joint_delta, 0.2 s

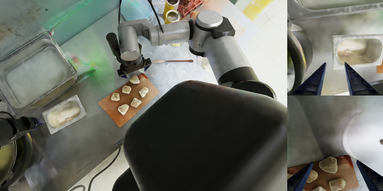R joints -68 -47 59 -93 -75 89 -13, 375 -149 36, 0 0 -100, -33 -94 0, 103. L joints -68 79 -53 -84 98 81 78, 438 327 150, 14 -17 -97, -19 -97 14, 45. Camera 138 6 784, 16 -14 -98, -67 -75 0

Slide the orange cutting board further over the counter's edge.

R504505504504505494497501 L500500500500500500500499
